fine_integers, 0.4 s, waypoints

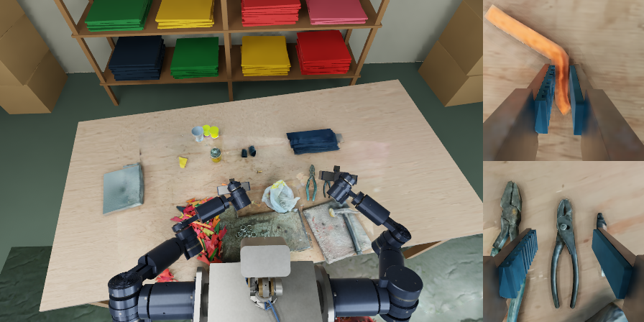R 601 -408 103, 53 -9 -84, -18 -98 -1, 43. L 580 107 15, 41 6 -91, 15 -99 0, 12. Camera -98 41 1363, 54 1 -84, -2 -100 -2
60096,-40780,10265,29631,-2681,8601,4286,57991,10735,1505,-30311,-2269,-6508,1150

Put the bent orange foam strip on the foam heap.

60125,-40782,10262,29631,-2681,8613,4216,56479,10692,2510,-30141,-2420,-6375,0
